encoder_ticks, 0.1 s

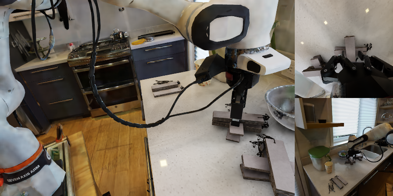R joints -18 28 -7 -97 5 125 31, 614 -275 39, 0 0 -100, 85 52 0, 61. Camera 241 -516 369, 33 80 -49, 87 -46 -17
1842,2364,1967,947,2101,3467,2397,61

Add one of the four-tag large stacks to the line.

1842,2366,1965,952,2102,3464,2395,19
